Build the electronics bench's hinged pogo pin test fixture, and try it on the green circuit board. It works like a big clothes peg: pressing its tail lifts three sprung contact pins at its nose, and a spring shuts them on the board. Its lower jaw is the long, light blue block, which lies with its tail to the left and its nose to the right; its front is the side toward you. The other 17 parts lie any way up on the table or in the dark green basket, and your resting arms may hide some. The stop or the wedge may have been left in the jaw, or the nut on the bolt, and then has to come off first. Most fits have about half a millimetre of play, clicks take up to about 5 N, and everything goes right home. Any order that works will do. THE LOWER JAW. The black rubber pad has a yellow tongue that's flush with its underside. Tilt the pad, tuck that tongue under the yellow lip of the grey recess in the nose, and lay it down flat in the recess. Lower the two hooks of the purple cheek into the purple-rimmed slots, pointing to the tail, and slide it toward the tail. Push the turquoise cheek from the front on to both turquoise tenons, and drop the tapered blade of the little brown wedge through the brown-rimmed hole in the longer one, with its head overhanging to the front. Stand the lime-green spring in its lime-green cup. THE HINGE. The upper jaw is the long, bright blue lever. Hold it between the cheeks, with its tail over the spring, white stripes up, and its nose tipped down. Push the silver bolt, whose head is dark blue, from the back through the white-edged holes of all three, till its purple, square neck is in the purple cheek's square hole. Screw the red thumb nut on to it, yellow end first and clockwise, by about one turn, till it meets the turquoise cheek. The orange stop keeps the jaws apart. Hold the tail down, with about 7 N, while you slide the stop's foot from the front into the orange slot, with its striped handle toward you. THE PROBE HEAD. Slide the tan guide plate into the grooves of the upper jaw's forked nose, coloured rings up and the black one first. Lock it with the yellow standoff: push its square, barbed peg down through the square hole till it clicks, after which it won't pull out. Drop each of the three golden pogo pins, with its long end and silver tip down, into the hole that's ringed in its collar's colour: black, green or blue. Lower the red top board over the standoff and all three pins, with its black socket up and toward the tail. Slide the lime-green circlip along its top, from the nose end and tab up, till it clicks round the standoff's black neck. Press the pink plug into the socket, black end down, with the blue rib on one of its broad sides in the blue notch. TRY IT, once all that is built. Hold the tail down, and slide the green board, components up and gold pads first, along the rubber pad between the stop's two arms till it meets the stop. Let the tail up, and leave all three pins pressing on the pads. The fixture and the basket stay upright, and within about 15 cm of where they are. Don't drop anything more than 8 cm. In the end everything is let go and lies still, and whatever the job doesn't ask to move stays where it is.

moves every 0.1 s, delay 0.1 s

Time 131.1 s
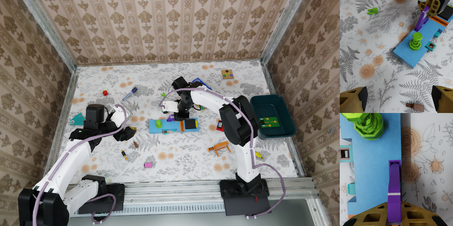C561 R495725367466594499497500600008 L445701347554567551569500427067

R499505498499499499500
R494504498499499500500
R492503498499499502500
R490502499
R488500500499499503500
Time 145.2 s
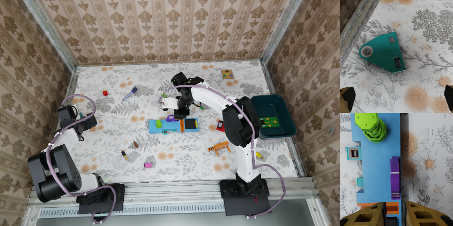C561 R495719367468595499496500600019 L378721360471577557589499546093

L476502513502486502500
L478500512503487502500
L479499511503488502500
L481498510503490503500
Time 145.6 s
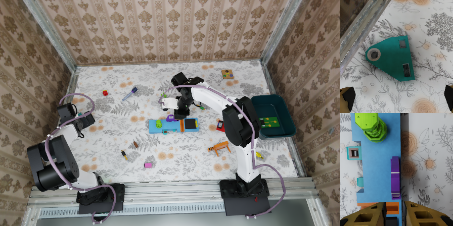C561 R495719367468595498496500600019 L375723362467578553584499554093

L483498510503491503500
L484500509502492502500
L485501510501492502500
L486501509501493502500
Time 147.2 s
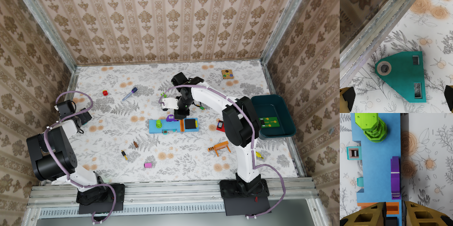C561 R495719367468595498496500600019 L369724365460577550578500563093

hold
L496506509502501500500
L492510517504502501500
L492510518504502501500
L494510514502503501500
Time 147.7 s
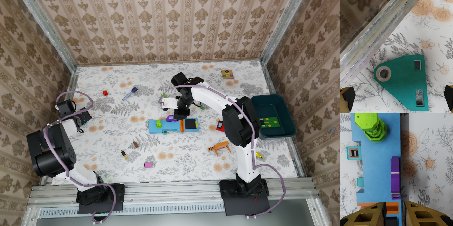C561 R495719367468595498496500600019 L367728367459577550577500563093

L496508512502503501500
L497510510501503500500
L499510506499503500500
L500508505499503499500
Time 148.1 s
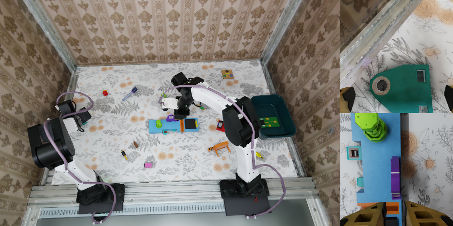C561 R495719367468595498496500600019 L365732370459576550577500564093

L499506506500503500500
L499508505500503500500
L500510504499504499500
L500509504499504499500
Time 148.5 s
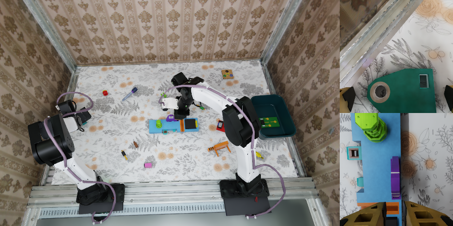C561 R495719367468595498496500600019 L364734371459576550577500564093

L501506504499504500500
L502504504499504500500
L503503502499504500500
L503502502499504500500
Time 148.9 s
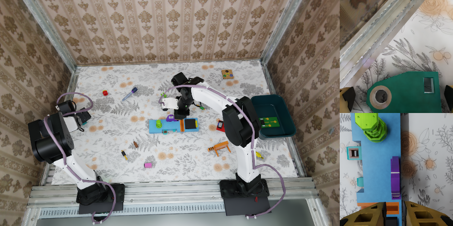C561 R495719367468595498496500600019 L363735371458576549576500565093

L504503501499504500500
L504503501499504500500
L504502501499504499500
L503502500499503499500
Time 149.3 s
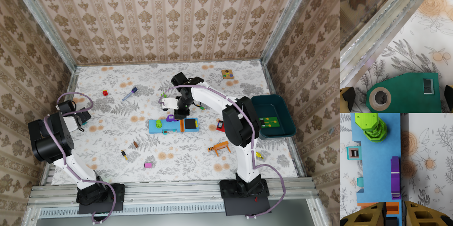C561 R495719367468595498496500600019 L363735372459576550577501563093

L503502500
L501501500
L501501499
hold
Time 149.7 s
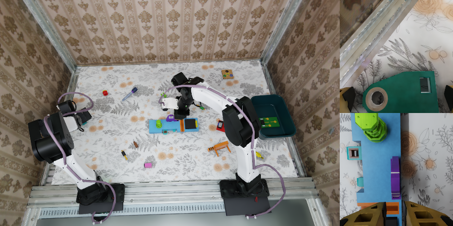C561 R495719367468595498496500600019 L364735372460577550579500562093

hold
L500501499500499500467
L500501499500499500467
L500501499500499500482
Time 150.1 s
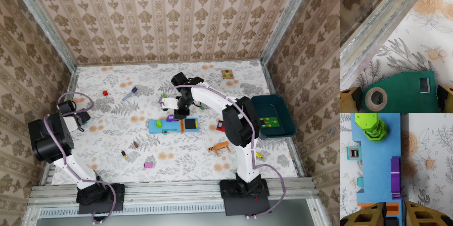C561 R495719367468595498496500600019 L364735372460577550579500562072

L500501499500499500488
L500501499500499500488
L500501499500500500488
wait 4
R503489493497500501500 L503487504502504502490
R506478486493499502500 L505474509505507504490
R507469484490500506521 L514466509507513508490
R508460486488502511521 L522459508510517511490
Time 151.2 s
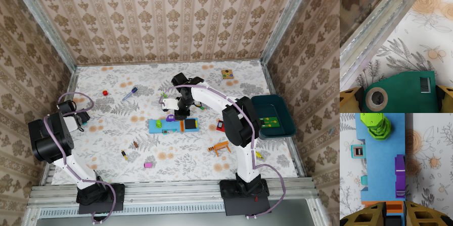C561 R496718364469595493496506600029 L364734373461576552581501559073

R512451492488505515511 L530456503512520513490
R516446493488507518500 L537458503512522514490
R518442495489507520500 L540460503512523514490
R519440495490508521500 L542460503513523515490
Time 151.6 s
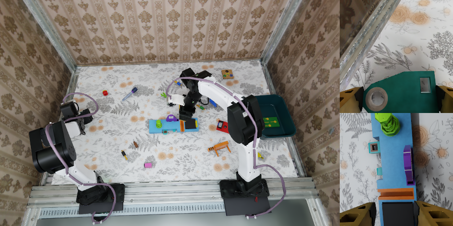C561 R503711364458589483505522598040 L374725371464568564590507544073

R517443497492507521500 L544462502513523515490
R516447496493507520500 L545463501513522515490
R508456494496503516500 L532469503511516512490
R505460494497503515500 L533470503511515512490
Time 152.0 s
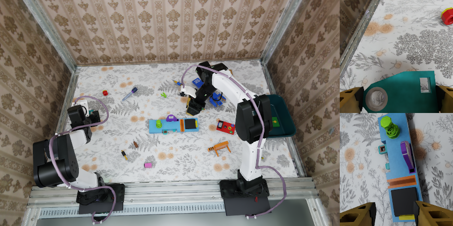C561 R510704365444580479512533593040 L386719370471560575596515525073

R504462496498503515500 L536471501512515512490
R504464497500503513500 L531475499511513510490
R504467499500504512500 L532473499512513511490
R502469498500503512500 L534471500513513512490
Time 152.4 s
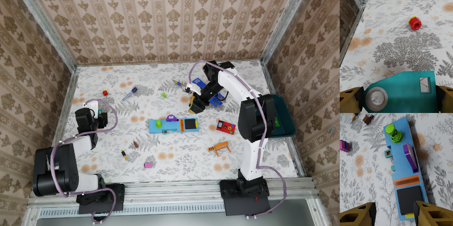C561 R511701366437574477513539591040 L396716370478554581597521513073

R500470496501502511500 L532473499511512510490
R501474497501503510500 L535472499512512510490
R500478497501503509500 L534472498513512511490
R500480497501503508500 L533475497512511510490
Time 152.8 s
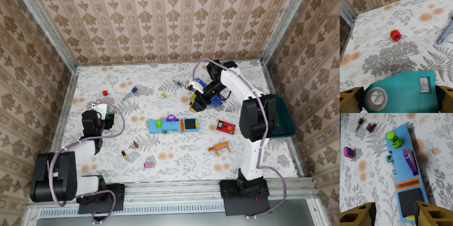C561 R512700366432569477514543589040 L410713369488546588595530497073

R497482497502502507500 L535475497512512510490
R494483498503502507500 L535473498513511510490
R493484498503502506500 L535474497513511509490
R492484495502501505500 L536475496513512508490
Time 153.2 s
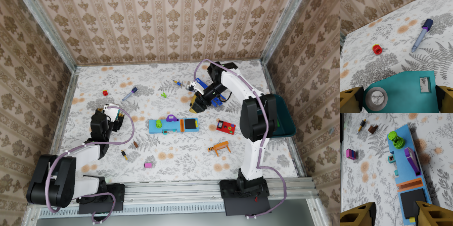C561 R512701365430568477514545588040 L421711369497542591592538486073

R491483493502501505500 L536475496514512508490
R492483492501501505500 L535475496513511508490
R492482493502500505500 L538476496513512508490
R492479495503500505500 L539478495512513508490
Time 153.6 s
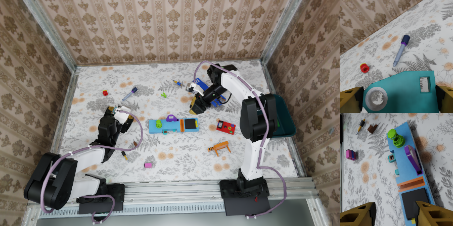C561 R511703364430568476516547587040 L433707368507535593586546476073

R493479496504500505500 L537481495511512507490
R494479496504500505500 L538485495510513508490
R494479496504500505500 L540485495510513508490
R494478496504500505500 L538484496510513507490
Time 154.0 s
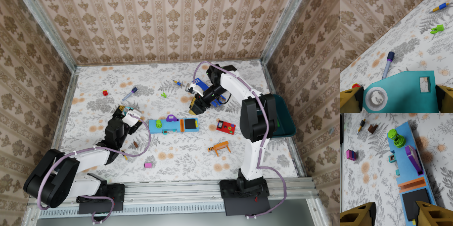C561 R511702364430567476515547587040 L446706366520532593577554465073

R494481497503500504500 L540480497511514507490
R496488498502500503500 L543477499513515506490
R498497499 L542476500513514505490
L545477498512516505490
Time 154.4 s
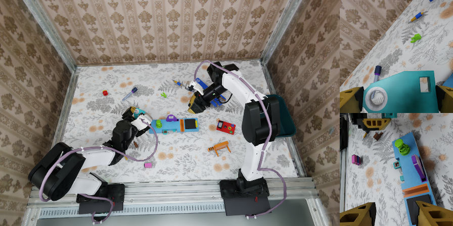C561 R510697363427565479513544589040 L458707364531531590565562456073

L546476497512517506490
L543477497512516504490
L545479495512518505490
L548482493512520506490
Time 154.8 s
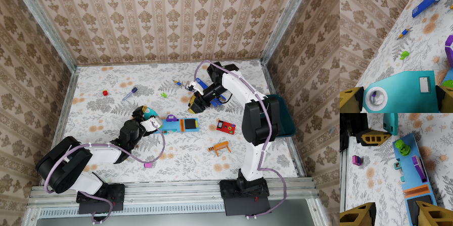C561 R510697363427565479513544589040 L469706363541529586553569451073

L541481494510517504490
L544481493511519505490
L545482492512521506490
L538485493510517504490
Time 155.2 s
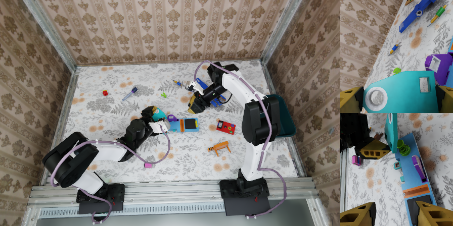C561 R510697363427565479513544589040 L480705362553529580538576448072

L537486492510518504490
L535486492510518504490
L535485494510517504490
L533485494510516503490
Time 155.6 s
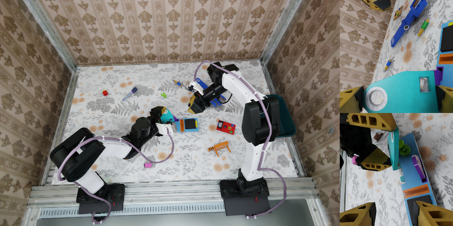C561 R510697363427565479513544589040 L489706361562529573525581447072

L529487495509514503490
L525489496508512503490
L520488496507510502490
L519489495506509501490
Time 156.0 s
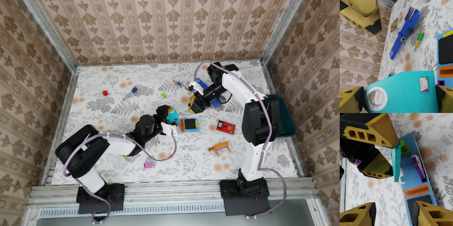C561 R510697363427565479513544589040 L494705361567528569516585450072

L518491494505510502490
L519493494505510502490
L517493494504509502490
L516495496504509502490
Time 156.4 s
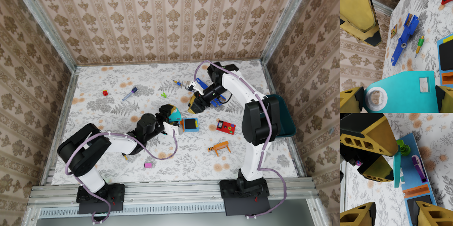C561 R510697363427565479513544589040 L497704361571527566512587452072

L515495497504508503490
L513496497503507502490
L510495497503505501490
L508495496502504501490
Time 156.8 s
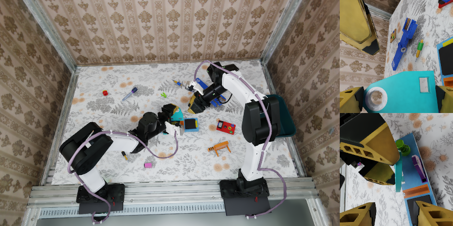C561 R510697363427565479513544589040 L499704361573527563508588454073

L507495497501504500490
L507494497501504500490
L507494497501503500490
L506495498
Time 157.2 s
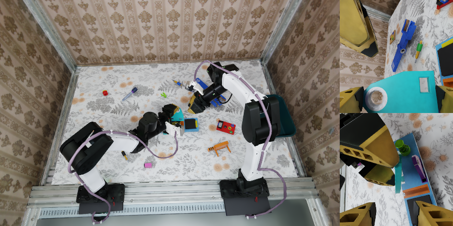C561 R510697363427565479513544589040 L500704361574527562507589454073

L504497497
L503498497
L502498498
L501498499
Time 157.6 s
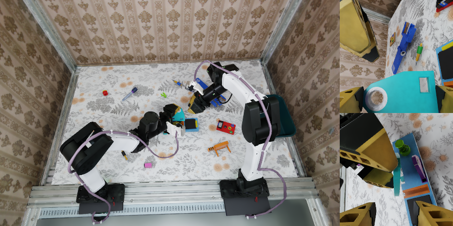C561 R510697363427565479513544589040 L500704360574527561505589454073

L500497500
L500497500
L500497500
L500497500
L500497501
L500497501
L500497501
L499498501
L499498500
L499498500
L499498500
L499498500
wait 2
R495504503501500500500
R491509506502501501500
R488512504
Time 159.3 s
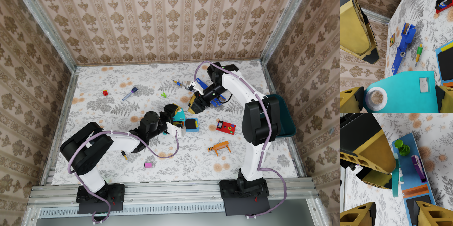C561 R509698364427565480514543589040 L501703360574527561506589454073

R485513501
R485511499
R487508499500501500500
R490506499
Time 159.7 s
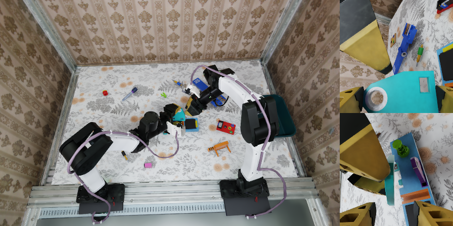C561 R505703362427565479514544589040 L501703360575526561506589455073

R491503500500501500500
R492503499
R491502498
R492503498500500500500
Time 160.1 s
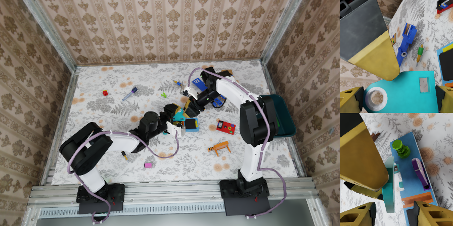C561 R504704362427565479514545588040 L501703360575526561506589455073

R493501498
R495499500
R496499500
R497498500
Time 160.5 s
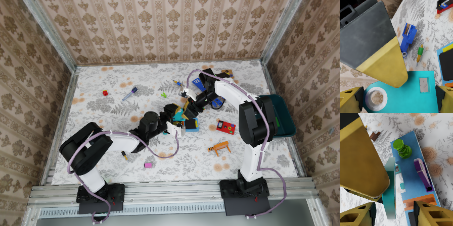C561 R503705361427565478514545588040 L501703360575526561506589455073

R497497500
R497498500
R497497500
R497497500
R499497500
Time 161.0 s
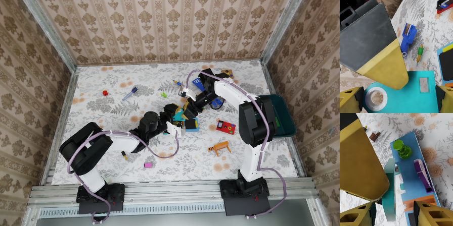C561 R502705361427565478514545588040 L501703360575526561506589455073

R499498500
R500498501
R500498500
R500498500
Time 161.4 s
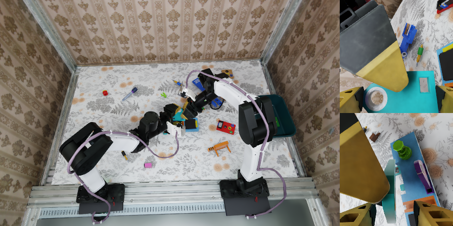C561 R502705361427565479514545588040 L501703360574527561506589455073

R500498500
R500498500
R500498500
R500498500
R500498500
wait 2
R500500500499500500461
R500500500499500500461
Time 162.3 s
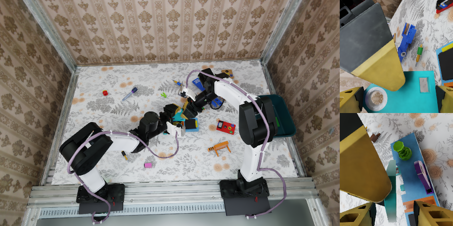C561 R502705361427565479514545588018 L501703360574527561506589455073

R500500500499500500483
R501501502500500499493
R501501502500500499493
R501501502500500499493
R501501502
R501501502
R501501502
R501501502
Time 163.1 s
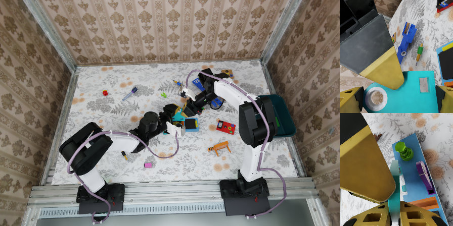C561 R502704361427565478514545588008 L500703360574526562506589455073

hold
hold
R500502501
R500502501
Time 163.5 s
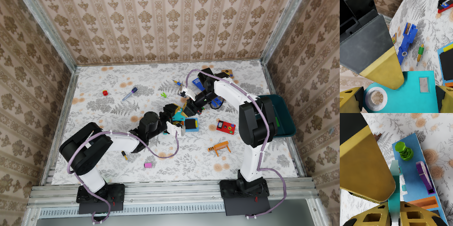C561 R502704361427565478514546588008 L500703360574526562506589454073

R500502500
R500502500
R500502500
R500502500
R500502500
R500502500
R500502500
R500502500
R500502500
R500502500
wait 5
L501500500500501500514
L501500500500501500512
L501500500500501500509
R498497500 L500499502
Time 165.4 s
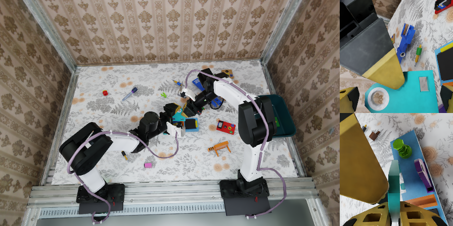C561 R502706361429567478515545588008 L501704360575527560505589454084

R498496499 L500498503
R498496499 L500498502
R498496499 L500498502
R498496499 L500498502
R498496499 L493497498500498499500
R498496499 L486497495499497500500
R499496499 L487497494
R499497499 L484498492
